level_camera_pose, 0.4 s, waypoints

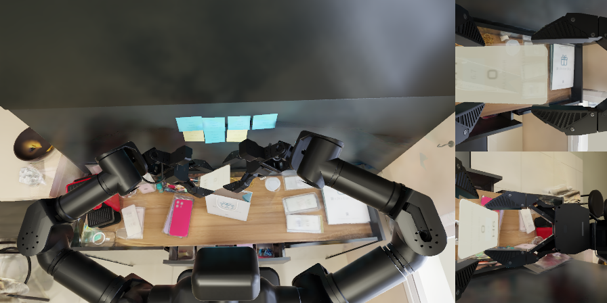R -22 852 344, -71 71 -1, -1 0 100, 80. L -75 907 343, 70 71 1, 1 0 -100, 73. Camera 1255, -2 89 46, 100 2 0
R495713336429571499499500600080 L481727336570571501501500400073

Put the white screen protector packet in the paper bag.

R495713336430571499499500600062 L481727336570571501501500400062
